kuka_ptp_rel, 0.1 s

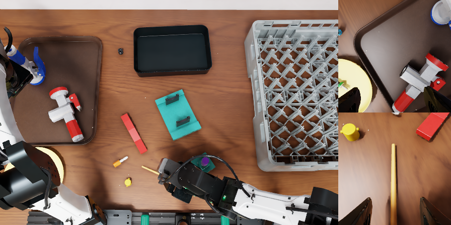R joints 67 82 21 16 0 -1, 133 46 41, 28 64 -71, 92 -39 1, 44. L joints 25 105 103 -77 -14 -34, 325 456 216, 6 31 -95, 88 -46 -9, 58. Camera 29 38 898, 34 1 -94, 1 -100 0

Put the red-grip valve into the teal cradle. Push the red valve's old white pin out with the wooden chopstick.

R: GRIP(44.0)
L: PTP_REL {A1 1.34, A2 0.45, A3 -0.73, A4 0.12, A5 2.76, A6 -2.09}
L: GRIP(57.9)
